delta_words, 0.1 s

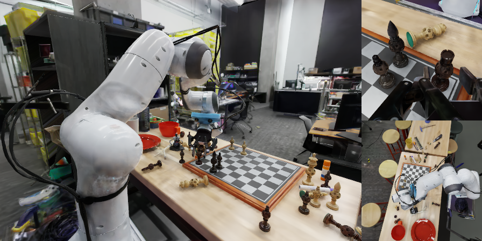R 79 332 711, -27 52 -81, -94 2 33, 45. Camera 391, 0 24 97, 100 0 0

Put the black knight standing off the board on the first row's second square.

R right 1 up 4 near 1 tipaway 0 open 1
